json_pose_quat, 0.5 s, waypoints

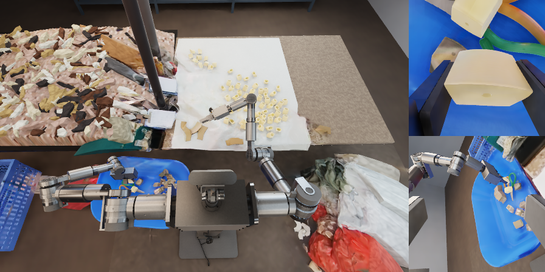R 487 25 514, -26 91 -33, 46 -18 -87, 61. L 268 545 95, -12 -5 -99, -4 100 -4, 36. Camera -151 29 1518, 47 -1 -88, -2 -100 0
{"right": {"position": [0.487, 0.025, 0.514], "rotation": [0.579, -0.768, -0.272, -0.033], "gripper": 0.061}, "left": {"position": [0.268, 0.545, 0.095], "rotation": [0.061, 0.019, -0.998, 0.022], "gripper": 0.036}}

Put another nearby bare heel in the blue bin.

{"right": {"position": [0.487, 0.025, 0.510], "rotation": [0.577, -0.770, -0.270, -0.033], "gripper": 0.060}, "left": {"position": [0.262, 0.576, 0.097], "rotation": [0.064, 0.004, -0.998, -0.016], "gripper": 0.024}}
